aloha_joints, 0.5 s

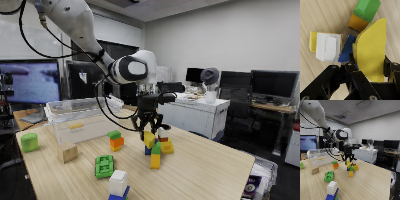R joints -8 28 -14 -105 -5 130 -75, 579 -261 68, -12 -17 -98, -85 52 1, 44. Camera 135 -585 356, 79 57 -23, 59 -80 5
[-0.147, 0.494, -0.237, -1.826, -0.095, 2.273, -1.305, 0.50]

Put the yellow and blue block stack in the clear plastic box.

[-0.028, 0.220, -0.214, -1.954, -0.162, 2.121, -1.207, 0.04]
